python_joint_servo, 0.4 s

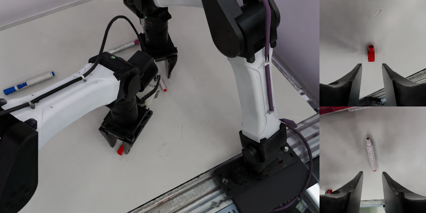R joints 11 119 87 -60 -1 23, 337 -223 43, -4 1 -100, -20 -98 0, 33. L joints -61 129 102 -64 0 -5, 193 -40 40, 0 1 -100, -82 -57 0, 34. Camera -110 6 718, 45 -23 -86, -46 -89 0
right.servo_j([0.192, 2.074, 1.512, -1.052, -0.019, 0.402])
right.gripper.move(0.033)
left.servo_j([-1.059, 2.253, 1.778, -1.109, -0.007, -0.088])
left.gripper.move(0.034)

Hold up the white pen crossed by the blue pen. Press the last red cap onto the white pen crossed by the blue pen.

right.servo_j([0.214, 2.064, 1.489, -1.012, -0.008, 0.299])
left.gripper.move(0.033)
